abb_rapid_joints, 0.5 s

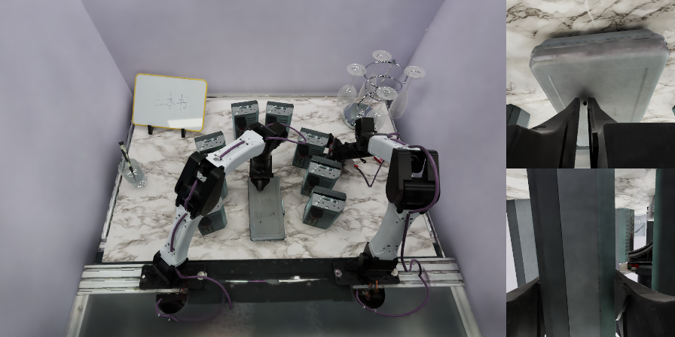R joints -4 113 70 -30 -49 113, 412 -176 95, 24 75 -62, -95 31 2, 59. L joints -41 127 108 -70 1 -38, 292 23 57, 0 -1 -100, -6 -100 1, 12. Camera -146 61 940, 50 -1 -87, -2 -100 1
T_ROB_R: MoveAbsJ [-3.7,112.5,70.2,-30.2,-49.3,113.4], vmax, fine, tool0;
T_ROB_R: g_MoveTo 59.2;
T_ROB_L: MoveAbsJ [-41.0,127.4,107.5,-69.8,1.3,-38.2], vmax, fine, tool0;
T_ROB_L: g_MoveTo 11.6;

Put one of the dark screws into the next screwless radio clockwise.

T_ROB_R: MoveAbsJ [-3.8,112.6,70.1,-30.1,-49.5,113.3], vmax, fine, tool0;
T_ROB_R: g_MoveTo 48.3;
T_ROB_L: MoveAbsJ [-41.2,127.2,107.7,-70.5,1.3,-38.5], vmax, fine, tool0;
T_ROB_L: g_MoveTo 17.0;
